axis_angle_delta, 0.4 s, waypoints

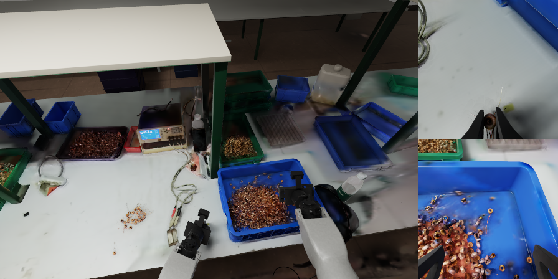R 597 -299 155, 78 -8 -62, 1 -99 14, 89. L 485 92 37, 71 -22 -67, -36 -93 -8, 11. Base. Camera 158 61 975, 66 0 -75, 0 -100 0

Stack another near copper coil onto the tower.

right position: 0.0 0.0 0.0; rotation: -0.03 -1.00 -0.02 0.1
left position: 0.0 0.0 0.0; gripper: 3.4
